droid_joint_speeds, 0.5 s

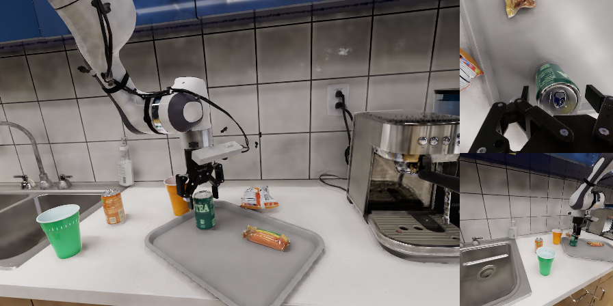R joints -4 30 -6 -113 4 142 -69, 606 -111 82, -1 -1 -100, -81 59 0, 82. Camera 0 -347 395, 94 23 -26, 22 -97 -7

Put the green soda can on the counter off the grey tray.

[0.00, 0.00, 0.00, 0.00, 0.00, 0.00, 0.00, 0.05]
